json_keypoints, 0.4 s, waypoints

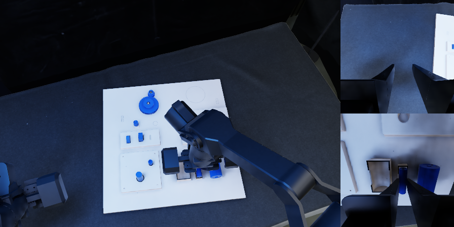R 324 -122 39, -1 0 -100, -20 -98 0, 10. L 362 267 157, 56 0 -83, 0 -100 0, 32. Camera 150 11 771, 42 -14 -90, -30 -95 0
{"right": {"points": [324.9, -121.7, 158.6, 326.9, -106.8, 38.5, 320.8, -136.4, 38.6]}, "left": {"points": [294.3, 267.2, 256.2, 361.9, 241.2, 157.0, 362.0, 293.0, 157.1]}}

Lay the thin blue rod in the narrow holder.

{"right": {"points": [324.9, -121.4, 152.4, 326.2, -109.8, 32.4, 321.4, -133.0, 32.5]}, "left": {"points": [294.2, 267.2, 256.0, 361.8, 241.2, 156.9, 361.9, 292.9, 156.9]}}
